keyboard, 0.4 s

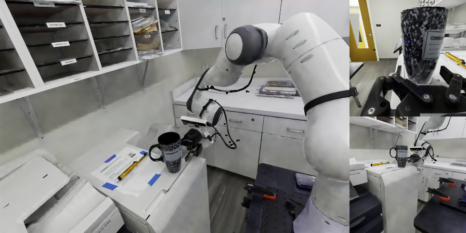R -52 473 560, -58 7 -81, -81 3 58, 87. Camera 518, -6 45 89, 99 12 0

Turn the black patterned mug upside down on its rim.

> a8 f1 s10
